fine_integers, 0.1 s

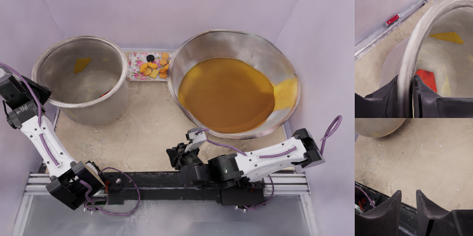R 75 -4 215, 79 52 -33, 38 -83 -41, 20. L 280 471 278, 78 37 -51, 61 -64 47, 18. Camera -172 10 965, 45 -4 -89, -1 -100 4
7534,-357,21490,-21779,-1447,-13387,1992,28042,47113,27752,23389,12984,15164,1761

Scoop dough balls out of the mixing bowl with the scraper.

7560,-381,21494,-21770,-1424,-13393,2096,26277,46621,27139,23161,14027,15070,0
